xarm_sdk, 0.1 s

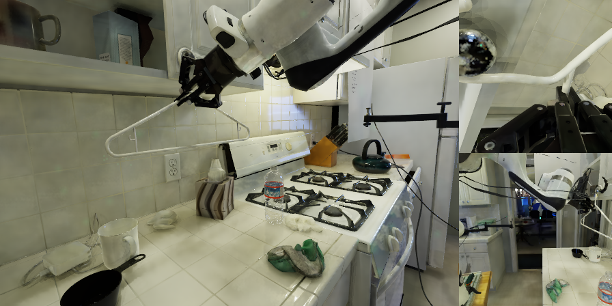R 767 22 400, 89 -4 -46, -45 -31 -84, 7. Camera 428 433 352, 46 -88 -16, -89 -46 -3
arm.set_servo_cartesian([766.8, 22.2, 400.0, -118.5, -16.9, -83.6])
arm.set_gripper_position(66)

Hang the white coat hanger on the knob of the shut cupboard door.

arm.set_servo_cartesian([769.8, 20.4, 389.5, -118.5, -16.4, -83.4])
arm.set_gripper_position(2)
